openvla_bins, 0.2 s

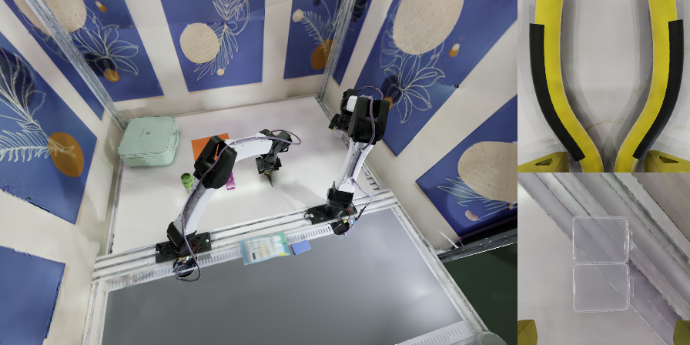R 427 -218 1083, 18 28 94, 88 38 -28, 63. L 40 -9 973, -3 40 92, 97 -21 12, 35. Camera 813, 1 -56 -83

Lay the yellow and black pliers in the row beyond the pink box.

128 128 128 128 128 128 177 129 127 128 128 128 128 0
